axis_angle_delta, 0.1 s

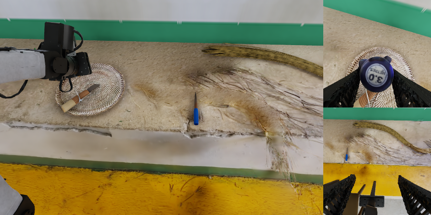R 276 -358 320, 49 2 -87, 1 -100 -1, 94. L 474 321 99, 68 20 -71, 31 -95 3, 61. Camera -46 -13 622, 58 7 -81, 7 -100 -3

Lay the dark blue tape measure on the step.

right position: 0.0 0.0 0.0
left position: -0.1 -0.9 -0.1; rotation: 0.08 0.30 -0.95 1.4; gripper: 5.5
